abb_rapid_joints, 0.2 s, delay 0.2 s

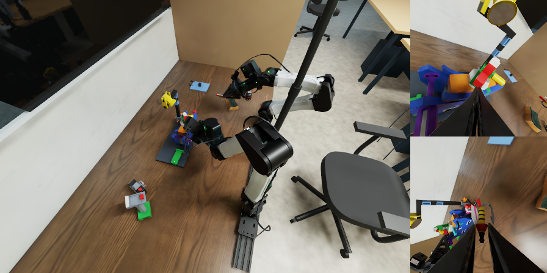R joints -13 37 29 -34 -15 52, 242 -264 160, 76 7 -65, -54 -49 -69, 21. L joints -39 94 32 46 -6 -33, 356 -11 143, 81 -52 -27, -35 -80 49, 0. Camera 117 508 782, 19 -59 -79, -95 -31 0
T_ROB_R: MoveAbsJ [-13.3,37.1,29.2,-33.8,-14.6,51.8], vmax, fine, tool0;
T_ROB_R: g_MoveTo 21.5;
T_ROB_L: MoveAbsJ [-38.8,93.7,32.3,45.7,-5.9,-32.8], vmax, fine, tool0;
T_ROB_L: g_MoveTo 0.0;

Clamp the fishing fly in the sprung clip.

T_ROB_R: MoveAbsJ [-15.6,39.2,31.0,-29.5,-40.3,53.5], vmax, fine, tool0;
T_ROB_R: g_MoveTo 18.1;
